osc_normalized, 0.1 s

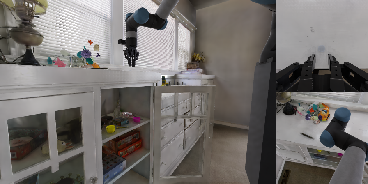R 659 -263 439, -1 0 -100, -17 -98 0, 28. Camera 188 500 352, 48 -87 -11, -87 -49 0

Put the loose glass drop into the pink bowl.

[-0.004, 0.002, 0.003, 0.000, 0.000, 0.000, 0.35]
